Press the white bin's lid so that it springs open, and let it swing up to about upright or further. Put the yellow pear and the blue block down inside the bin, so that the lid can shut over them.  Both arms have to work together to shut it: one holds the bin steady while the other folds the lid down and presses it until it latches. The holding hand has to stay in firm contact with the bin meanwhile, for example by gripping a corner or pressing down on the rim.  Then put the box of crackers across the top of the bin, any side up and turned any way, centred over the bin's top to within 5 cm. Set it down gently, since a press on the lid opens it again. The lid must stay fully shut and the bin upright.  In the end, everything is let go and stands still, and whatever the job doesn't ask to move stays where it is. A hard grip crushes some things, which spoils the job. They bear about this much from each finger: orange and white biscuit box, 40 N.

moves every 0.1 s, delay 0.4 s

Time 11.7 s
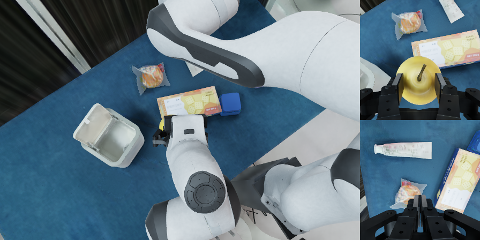C579 R498700347500600499554499416001e573602260 L495706285487587548599514502037e529631143

L477498497490547505490
L477498498490547505490
L475500499489547504490
L473501500489546505490
L471503501489546505490
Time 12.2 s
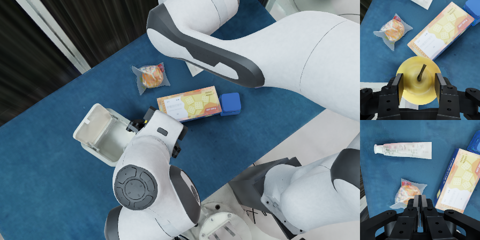C579 R498700347500600499554499416001e573602260 L484701283505590543582520447037e516618147

L468504502489546505490
L465505502489546505490
L462506502489546505490
L460508502488545505490
L459509502488545505490
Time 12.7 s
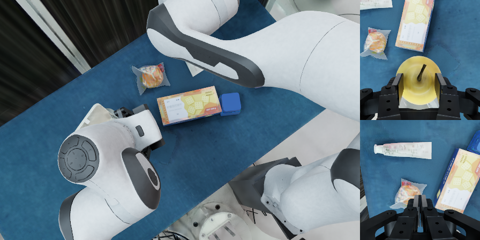C579 R498700347500600499554499416001e573602260 L474697281517595527537519409037e505609156

L461510502489542505490
L463510503490539505490
L469510502491531504490
L475509502492525503490
L482509501493516502490
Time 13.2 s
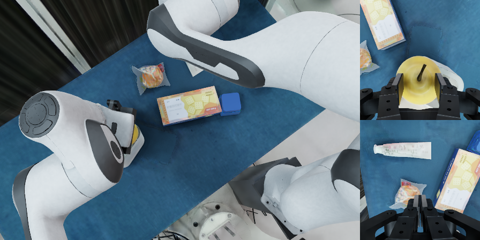C579 R498700346500600499554499416001e573602260 L462696280518598507480510403037e495603168

L488509501495509501490
L491509500495504501490
L492508499496502501490
L492508498496501501490
L492508499496501501490
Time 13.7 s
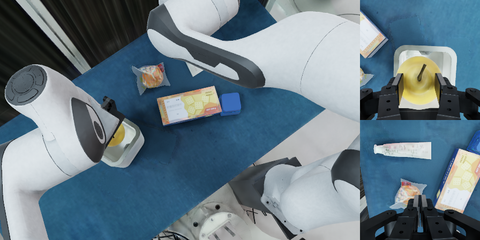C579 R498700346500600499554500416001e573602259 L454696281515599496449504414037e489601176

L494508500497501501490
L496506501
L500503501
L501501501
L502499501
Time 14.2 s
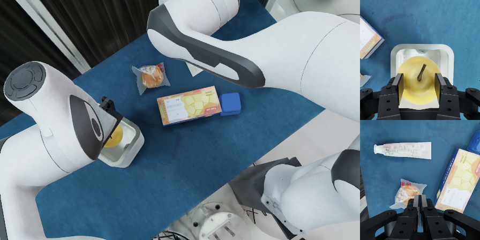C579 R498700346500600499554500416001e573602259 L453697280514599494447502415037e488601177

L502498500
hold
hold
hold
hold
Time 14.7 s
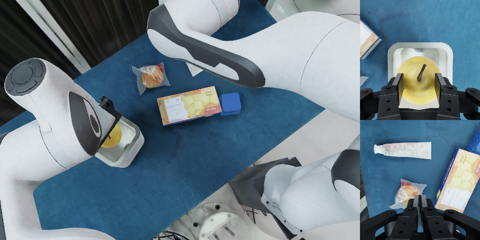C579 R498700346500600499554500416001e573602259 L452699280514599491446500416037e486601179

hold
hold
hold
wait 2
L500501498
L500502498
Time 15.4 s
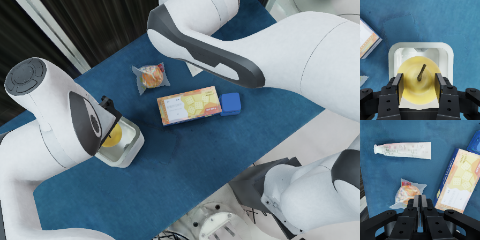C579 R498700346500600499554500416001e573602259 L452699281514599491446500416037e486601179

L500502498
hold
hold
hold
hold
hold
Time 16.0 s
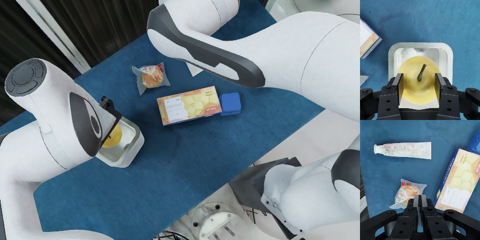C579 R498700346500600499554500416001e573602259 L452698280514599491446500416037e486601179

L500515500
L500530500
L499531500
L500540502
L500545504
L501536506
L501535506
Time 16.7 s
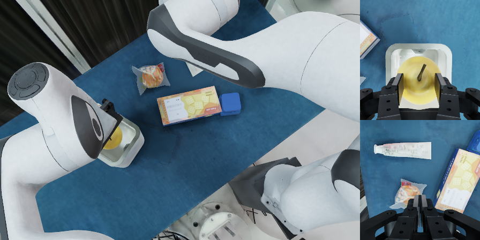C579 R498700346500600499554500416001e573602259 L452702279513599491447500415036e486601179

L502533507
L501534508
L501537508
L501538508501502501490
L500539508502502502490
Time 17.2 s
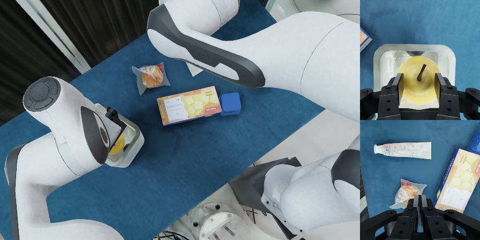C579 R498700346500600499554500416001e573602259 L452714278513599491447499415036e484601182

L498539509505502506490
L497539509507501510490
L497536508510500514490
L499532507511500517490
L500528506513500519490
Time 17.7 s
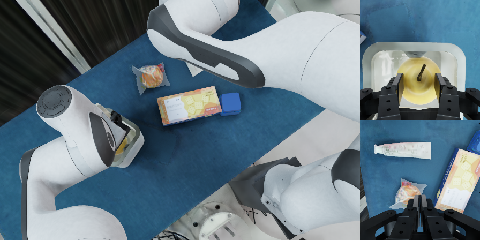C579 R498700346500600499554500416001e573602259 L452724278512599492447499415036e481601187

L500526506514500520490
L500519504510499513490
L500513503506499506490
L499507504503499501490
L498504507
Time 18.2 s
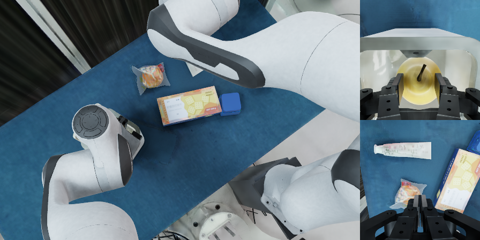C579 R498700346500600499554500416001e573602259 L450736280491599504445498416036e481601190

L499503507502499499514
L500504507502499499505
L500504506501499499505
L500504504
L500503503
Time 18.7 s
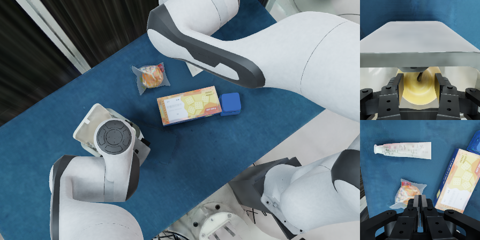C579 R498700346500600499554500416001e573602259 L450739279481598510446498416036e482601191

L500501503
L500500503
L500499502
hold
hold
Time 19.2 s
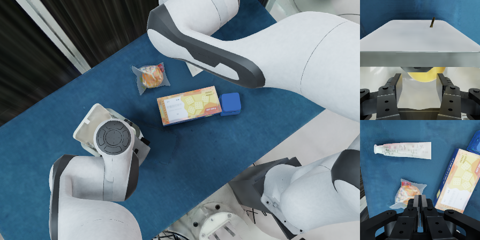C579 R498700346500600499554500416001e573602259 L450740280482598511446500416041e481601192

hold
L502484497498500496493
L504468495495500493493
L504451495493501490500
L504436495492502489500
L501425498493502488500
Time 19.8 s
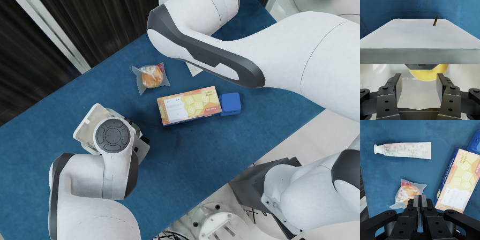C579 R498700346500600499554500416001e573602259 L450740281482598511447500415040e481601192

L499419500494502488500
L501440500496503490500
L504463499498503492500
L509484496499503494500
L512496495499503494500
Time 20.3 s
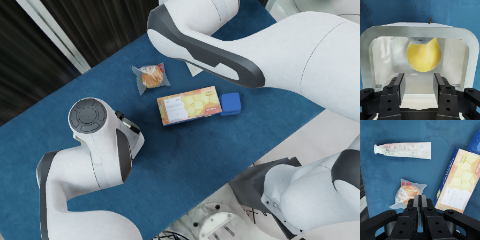C579 R498700346500600499554500416001e573602259 L449724281492600502448498414034e485601185

L513499494499502495500
L512498495499502495500
L509498496500502496500
L505497497
L502497498
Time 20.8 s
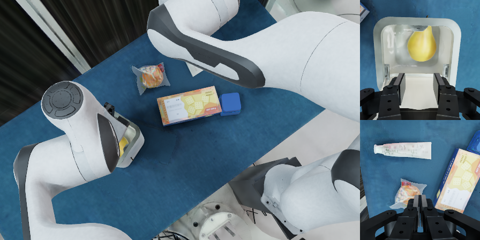C579 R498700346500600499554500416001e573602259 L447713282496600500448498415034e487601180

L500497498
L500498498
hold
hold
hold
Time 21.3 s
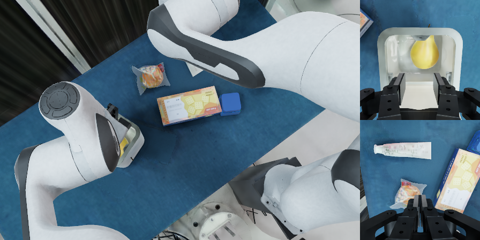C579 R498700346500600499554500416001e573602259 L449713282501600500446500416034e486601179

hold
hold
hold
hold
hold
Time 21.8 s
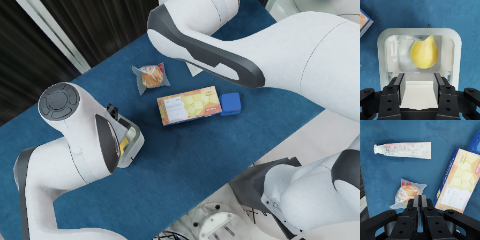C579 R498700346500600499554500416001e573602259 L449712281501600500446500416034e487601178

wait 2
R502500515 L514504507500497501540
R505499530 L528509512500494501540
R507499547 L551516521500489501540
R509499560 L567522528500485500532
R508499556 L576527533500483500524
R507500549499497499499 L579531536500482500516
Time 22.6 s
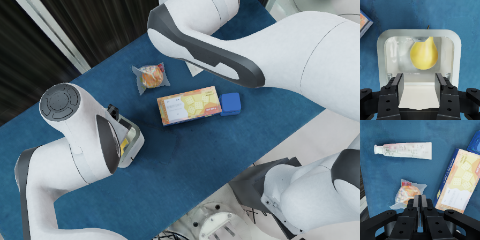C579 R499700347500600500553500415001e573603261 L451712281501600500447500415042e487601179

R504499530499497498499 L579531539500481499507
R501498516498497498499 L578530542500481499500
R501496506498496498499 L578530543500481499500
R502495502498496498499 L578530545500481499500
R503495500499496498499 L579531546500481498500
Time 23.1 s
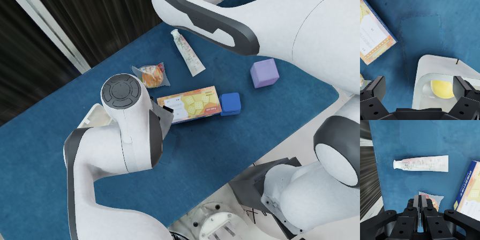C579 R501700365498600501551502414001e570605269 L476719288499600500462499408078e488601183

R503496500499496499499 L581532546500481498500
R502497500499497499499 L582533547500481497500
R502498500 L584534547500481497500
L579532545500482497500
L572531543500484497500
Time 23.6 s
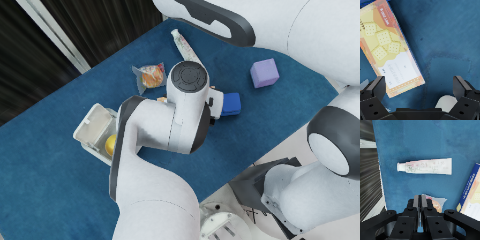C579 R501700367499600501552501414001e568606272 L504727298498600500483500401078e484603199

L555527537499486498500
L541523532499489499500
L522517525499492500500
L509511520499495501500
L501507515499496501500
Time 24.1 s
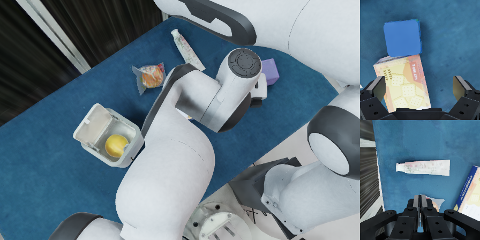C579 R502699367500600500554500416001e568606272 L533735308500600501503501400078e482611220

L498504513500497502500
L498504511
L499504509
L500504508
L501504506
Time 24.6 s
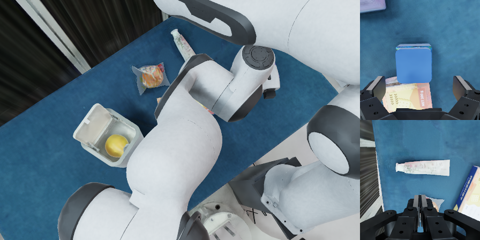C579 R502700367500600500554500416001e568606272 L541739313502600500510500400078e483616229

L501503503
hold
hold
L499498499
L499498499
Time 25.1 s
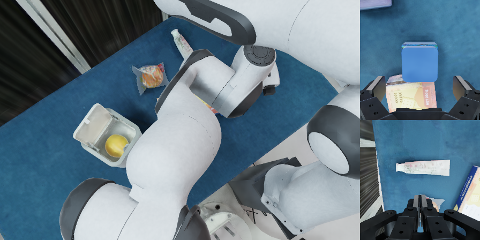C579 R502700367500600500554500416001e568606272 L541740315500600500511500401078e483618231

L499498499
L499498499
L499498499
L499498499
L499498499
L499498499
R511500509 L501514498
R523500517 L503530497
R542500531 L504539497
R556500541 L506544498
R564500547 L507543500500499497500
R565501549 L506539502501499497500
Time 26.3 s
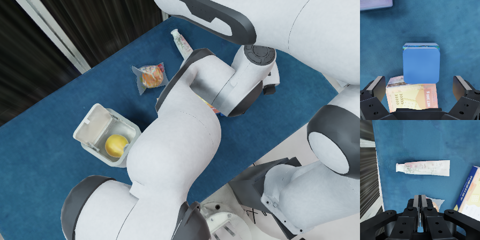C579 R503700368500600500553500416001e569606273 L541741316500600500511500401078e483619232

R558502545 L506528503501499497500
R550502541 L506518504501499497500
R536502531 L507510505502499496500
R526501524 L507506506502499497500
R512501513498498501499 L506505506502499497460
